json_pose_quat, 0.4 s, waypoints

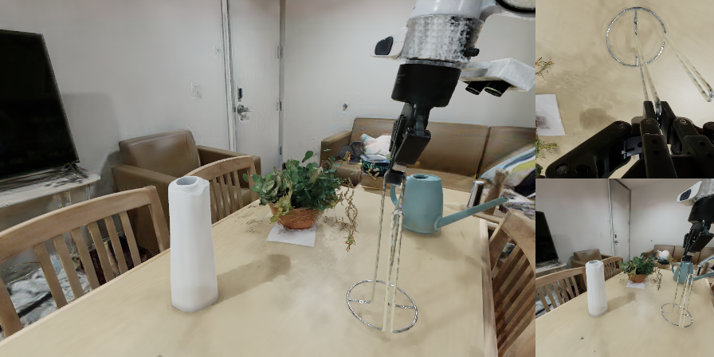R 547 93 312, 9 7 -99, -58 81 1, 6. Camera 353 495 458, 75 -56 -35, -60 -80 0
{"arm": {"position": [0.547, 0.093, 0.312], "rotation": [0.053, -0.305, 0.951, 0.020], "gripper": 0.006}}

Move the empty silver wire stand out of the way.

{"arm": {"position": [0.528, 0.000, 0.321], "rotation": [0.082, -0.329, 0.940, 0.029], "gripper": 0.000}}
